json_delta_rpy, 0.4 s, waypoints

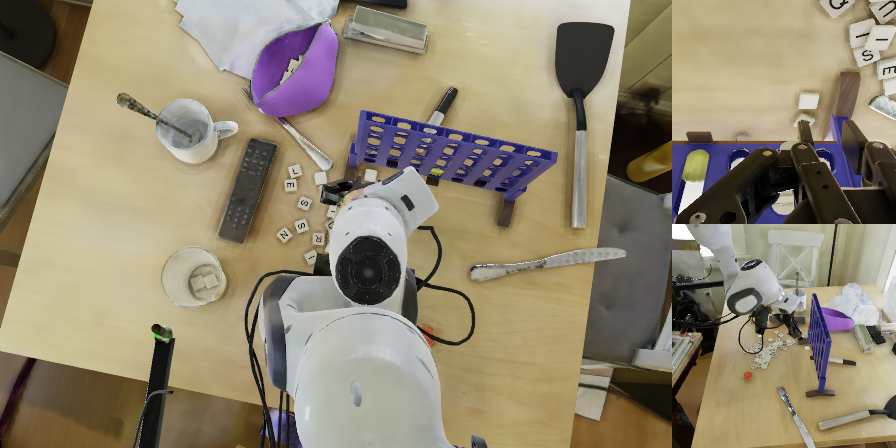R 523 272 77, 46 13 -88, -23 97 2, 28. Camera 297 236 1051, 16 6 -99, 39 -92 1

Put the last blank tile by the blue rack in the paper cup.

{"arm": {"position": {"x": 18.9, "y": 1.5, "z": -40.0}, "rotation": {"roll": -1.4, "pitch": 1.3, "yaw": -2.0}, "grip": 0.32}}
